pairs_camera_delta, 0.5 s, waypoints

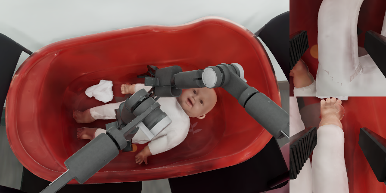R -14 -37 1144, -55 3 83, 4 -100 7, 52. L -77 124 1092, -18 35 92, -20 -93 32, 67. Camera 1104, 0 -41 -91

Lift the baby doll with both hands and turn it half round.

R: position x=-14 y=-1 z=+14 rotation rx=-0.2 ry=+0.2 rz=+0.1 grip=+1 | L: position x=-4 y=+6 z=+20 rotation rx=-0.3 ry=-0.1 rz=+0.1 grip=+1
